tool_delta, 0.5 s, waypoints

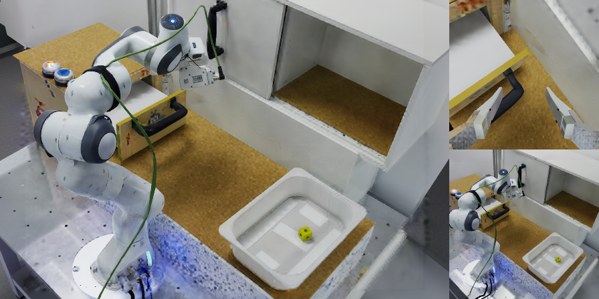R -96 968 1468, 6 89 45, 97 -16 19, 61. Camera 1264, 4 66 75, 100 -6 0

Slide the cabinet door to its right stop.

R573587451454532584519
